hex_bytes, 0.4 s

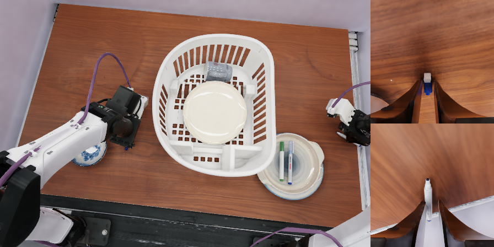R 534 763 165, -14 99 9, 53 0 85, 19. L -183 764 147, 5 99 12, 95 -1 -31, 18. Camera 778, 0 96 26, 100 0 0

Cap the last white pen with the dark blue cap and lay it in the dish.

8547DA73E7B481B80CFFF80880572D7AA8707D3FFF
